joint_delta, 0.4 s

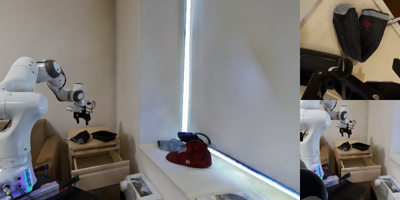R joints 44 51 -22 -78 24 135 6, 687 366 132, 15 8 -99, -14 99 6, 89. Camera -380 -812 525, 88 45 -12, 46 -89 2

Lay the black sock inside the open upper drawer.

R448640525663505489532501
